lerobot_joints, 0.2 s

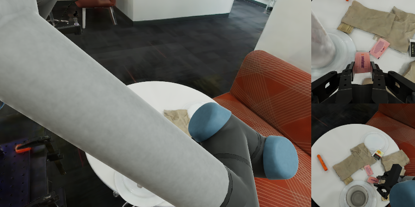R joints -217 -49 86 -97 -67 214, 592 -152 65, -14 59 -80, 98 22 0, 29. Camera 329 -390 577, 36 65 -67, 90 -42 8
{"j1.pos": -216.6, "j2.pos": -48.7, "j3.pos": 86.0, "j4.pos": -97.2, "j5.pos": -66.8, "j6.pos": 214.3, "grip.pos": 34}

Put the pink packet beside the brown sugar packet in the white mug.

{"j1.pos": -216.7, "j2.pos": -48.9, "j3.pos": 85.9, "j4.pos": -97.2, "j5.pos": -66.8, "j6.pos": 214.3, "grip.pos": 24}
